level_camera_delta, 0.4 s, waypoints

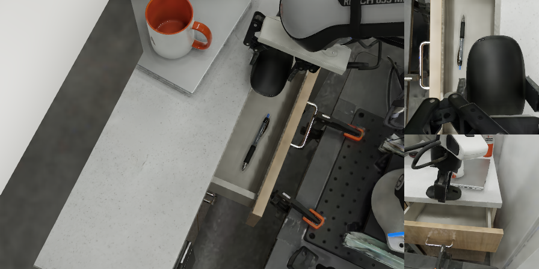R 125 825 383, -23 95 -21, -93 -15 34, 66. Camera 1058, 0 95 30, 100 0 0

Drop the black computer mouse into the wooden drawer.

R539504547503505501460
